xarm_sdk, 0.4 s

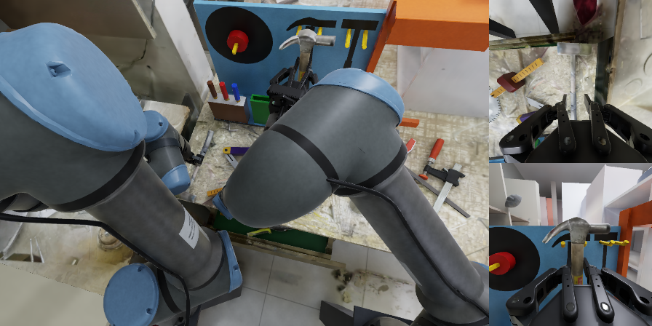R 627 34 724, 99 -13 8, -13 -99 0, 27. L 380 358 497, 12 6 -99, 9 99 7, 39. Camera 97 -13 1296, 35 22 -91, 23 -96 -14
right.set_servo_cartesian([626.5, 34.5, 723.9, 1.5, -85.2, 171.1])
right.set_gripper_position(264)
left.set_servo_cartesian([380.4, 357.9, 497.5, 176.0, 6.8, 174.4])
left.set_gripper_position(379)

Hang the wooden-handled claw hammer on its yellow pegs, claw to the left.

right.set_servo_cartesian([684.3, 34.1, 722.2, 1.2, -85.2, 171.5])
right.set_gripper_position(1)
left.set_servo_cartesian([380.5, 357.9, 497.4, 176.0, 6.8, 174.4])
